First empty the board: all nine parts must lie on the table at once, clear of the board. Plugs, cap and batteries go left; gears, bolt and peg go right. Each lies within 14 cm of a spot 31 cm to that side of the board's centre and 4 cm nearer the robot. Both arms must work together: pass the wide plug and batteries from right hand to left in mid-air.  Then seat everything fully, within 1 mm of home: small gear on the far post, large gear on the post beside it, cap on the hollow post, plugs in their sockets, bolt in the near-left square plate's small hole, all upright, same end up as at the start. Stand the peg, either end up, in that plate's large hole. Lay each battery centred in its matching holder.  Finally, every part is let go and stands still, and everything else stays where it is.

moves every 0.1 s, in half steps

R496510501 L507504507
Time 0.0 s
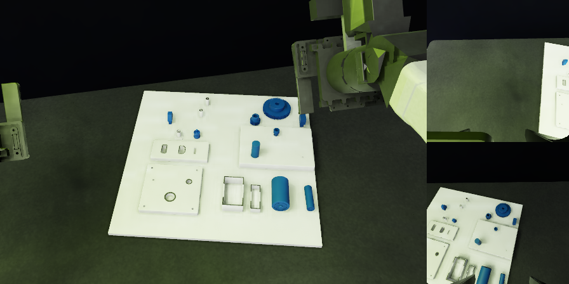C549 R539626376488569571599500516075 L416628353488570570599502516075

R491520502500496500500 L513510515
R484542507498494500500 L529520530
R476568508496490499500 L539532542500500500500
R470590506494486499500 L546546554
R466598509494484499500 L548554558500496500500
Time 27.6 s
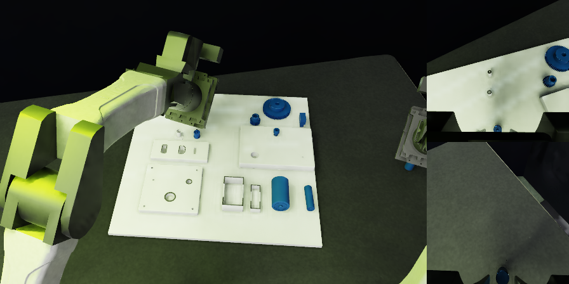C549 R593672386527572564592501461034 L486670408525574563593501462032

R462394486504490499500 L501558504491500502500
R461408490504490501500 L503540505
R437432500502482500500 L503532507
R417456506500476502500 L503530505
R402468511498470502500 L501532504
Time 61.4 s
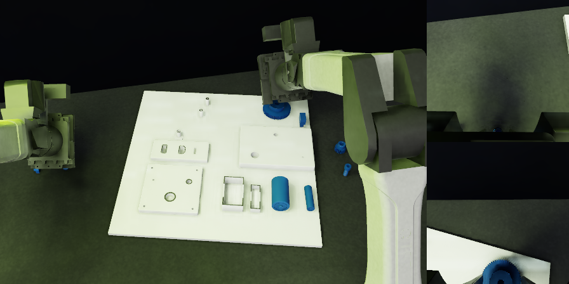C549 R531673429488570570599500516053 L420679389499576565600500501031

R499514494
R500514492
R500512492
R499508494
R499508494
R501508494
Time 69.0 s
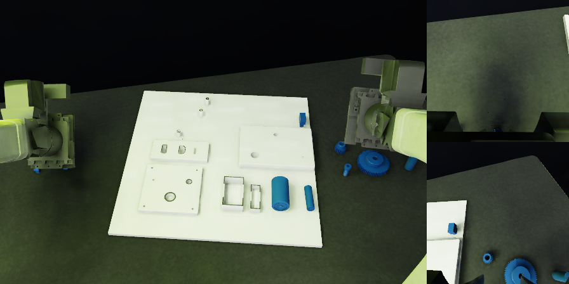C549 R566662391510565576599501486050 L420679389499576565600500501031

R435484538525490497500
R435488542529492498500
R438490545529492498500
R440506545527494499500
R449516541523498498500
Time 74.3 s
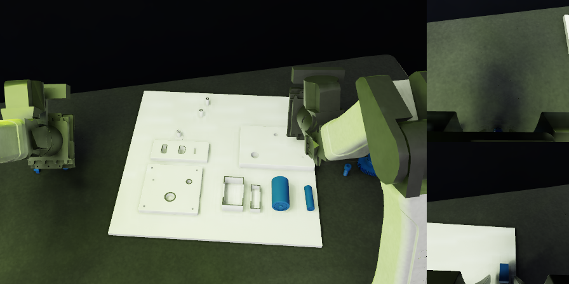C549 R543676415503546589600500497032 L420679389499576565600500501031

hold
hold
hold
hold
hold
R500496500502500500468
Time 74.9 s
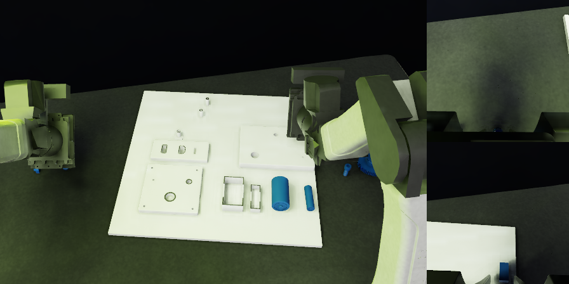C549 R543676415502547588600500497025 L420679389499576565600500501031

R500496500502502500468
R500496502502500500482
R500496502502502500491
R500496500502500500491
R500496500502500500491
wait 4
R500488500
R500478500
R498456500
R498434500
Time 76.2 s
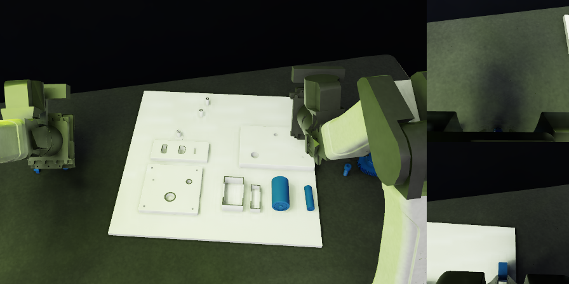C549 R543674415502546589600500497009 L420679389499576565600500501031

R489412494502498500491
R480400486502496500491
R481420482
R465450460498492502491 L500496498
R448478443496488501491 L501490496
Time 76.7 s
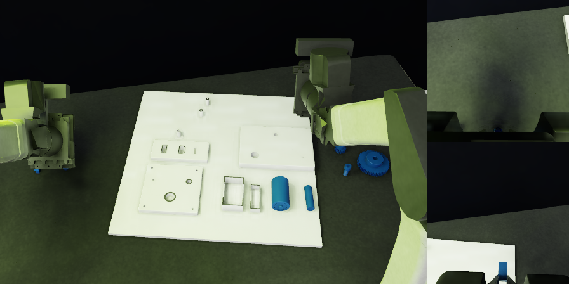C549 R540657414500541591600501500009 L420679389499576565600500501031

R437494424496486501491 L501484494
R435504416496488499491 L500470492
R439506419498490500491 L500458488
R442506423500492500491 L501444486
R463504448 L500448492
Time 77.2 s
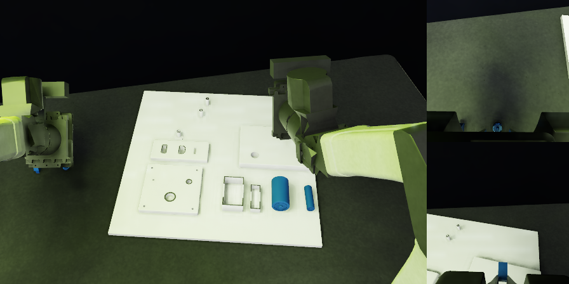C549 R527656399490541591599501511009 L420676387499577564600500501031

R465498450504496503491 L502440488
R459492447507496504491 L503434482498498500500
R446492432507492504491 L505424476
R457492451507494504491 L503434484
R462490456507496504491 L507434473494492499500
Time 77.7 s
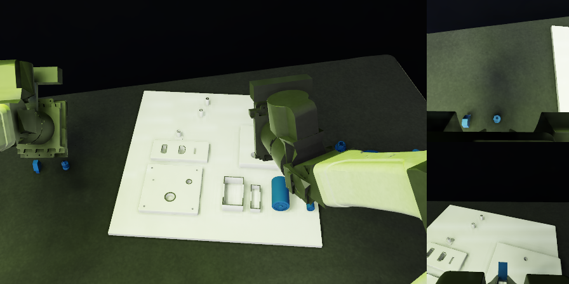C549 R518656388483538591598501518009 L421666385499577564600500502031

R461494449507498504491 L514440458486488497500
R452496435507494504491 L521436443480484496500
R461496449505496503491 L519446455484488497500
R466494455507498504491 L520450451482486497500
R463494450507498504491 L521458445478482496500
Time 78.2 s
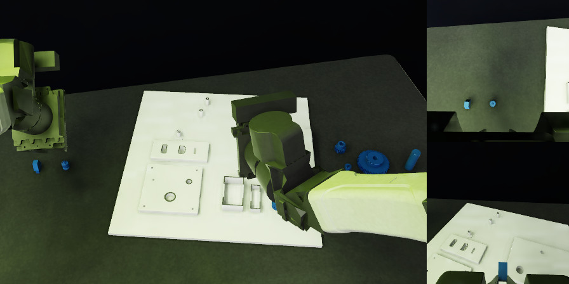C549 R508655378477535591597501524009 L424657379496582558600499508031

R452496433507494504491 L525462434473480495500
R467496451505496503491 L521466447480484496500
R470494455505500503491 L521462447480482496500
R467496451507500504491 L519460443478480496500
R454498436508496502491 L525454438476478495500
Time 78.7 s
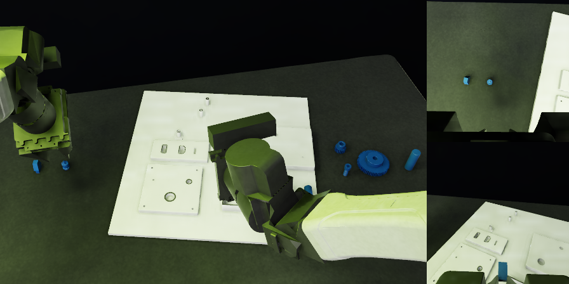C549 R498654367470531590595500532009 L428652371494589546598498518031

R469498451505498503491 L520460449482484497500
R471496460505500503491 L521462445480484496500
R466494457507500504491 L522460439478482498500
R450494445507498504491 L525454434476480497500
R463500458 L520464449482484498500
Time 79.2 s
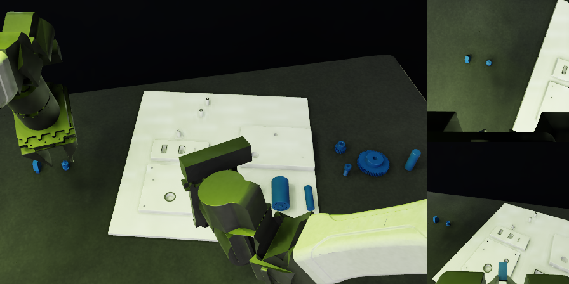C549 R487652356462526589592500539009 L433645363493594535596498526031

R460502474 L531468447480484496500
R447498481502506500491 L542470443480482498500
R425492479502504502491 L556464442478482498500
R440490482 L543472456484486499500
R447490491 L546484464486486499500
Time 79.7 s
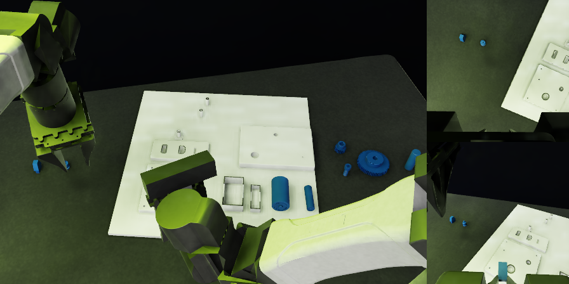C549 R476652351461525589591500540009 L442639355493596526595498533031

R449494498500506500491 L547496470488488500500
R440498496 L551498478490490500500
R446502493 L550498485492494500500
R458506494 L540500492494494501500
R469508494499504496491 L530502494495492503500
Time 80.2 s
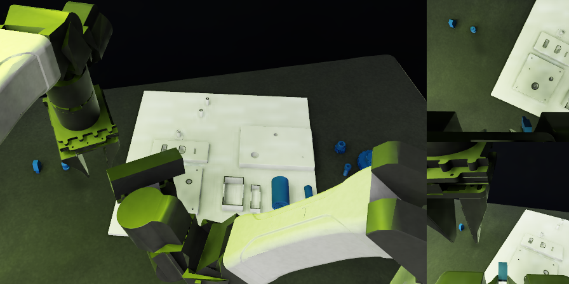C549 R465649351461523589592502540009 L452638352494597522594498535031

R474510495499504494491 L524504494495494503500
R479512494499504494491 L521502496497494504500
R481510494499504494491 L517502497
R483510495497504495491 L515502499
R487510495497502495491 L510502500
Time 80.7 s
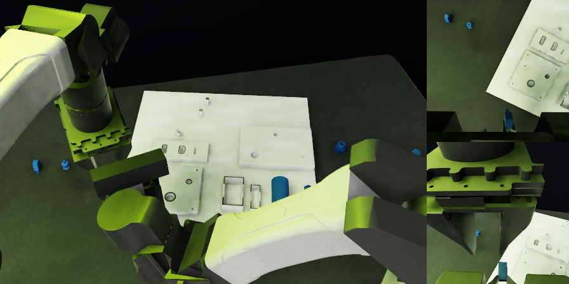C549 R461649351462523590592502539009 L456638351493597522593499537031

R487512495 L512502500
R485514493499502494491 L512502500
R487514493499502494491 L511502498
R491512492499502494491 L506502499
R497510495
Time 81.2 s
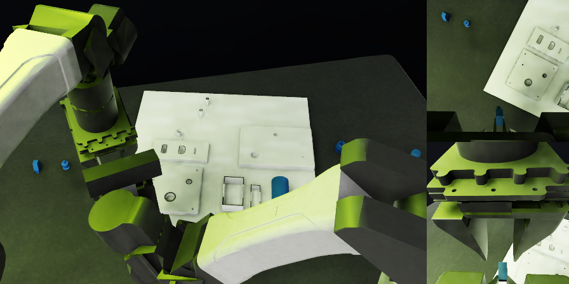C549 R459649351462523590592502539009 L458638351493597522593499537031

R499510496
R497510495
R497510495
R499510496
R500510498
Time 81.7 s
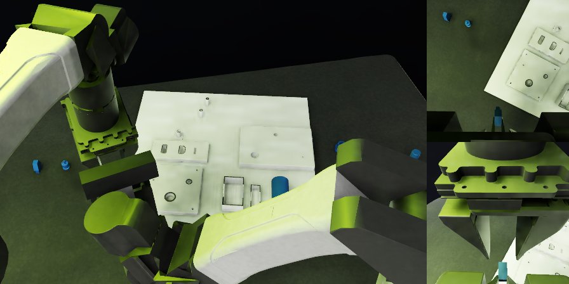C549 R458650350463524590592500538009 L458639352491597521593500538031

R502506498
hold
hold
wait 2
L502510502
L502522502500502498500
